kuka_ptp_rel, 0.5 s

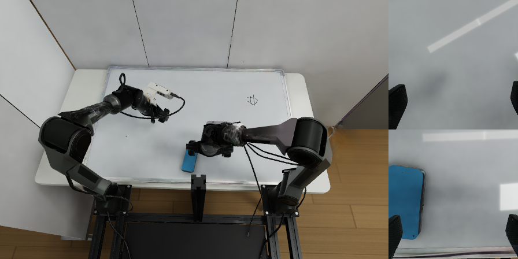R joints 69 95 -54 -16 51 81, 156 -51 98, 19 -1 -98, -5 -100 0, 99. L joints -23 90 -52 -2 35 6, 318 163 121, 30 -18 -94, -47 -88 2, 100. Camera -199 -8 938, 47 1 -88, 1 -100 -1

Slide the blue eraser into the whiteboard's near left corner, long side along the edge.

R: PTP_REL {A1 -9.66, A2 -11.74, A3 8.79, A4 3.10, A5 -0.13, A6 -19.74}
R: GRIP(100.4)
L: PTP_REL {A1 -12.46, A2 -0.67, A3 1.22, A4 8.66, A5 3.46, A6 -22.57}
L: GRIP(100.1)
